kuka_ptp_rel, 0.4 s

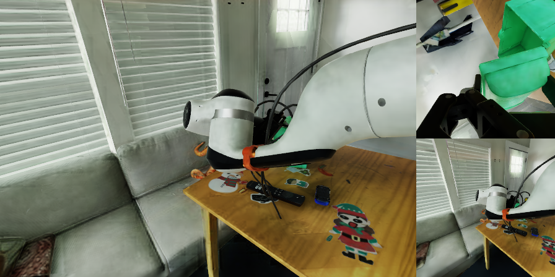R joints -133 -59 126 -68 -19 85 44, 649 -53 113, -26 -89 -38, 49 22 -85, 72. Camera 354 536 374, 68 -62 -38, -70 -71 -9

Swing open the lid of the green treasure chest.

PTP_REL {A1 -2.12, A2 -4.52, A3 -0.70, A4 6.62, A5 0.24, A6 -4.09, A7 -3.66}
GRIP(31.9)
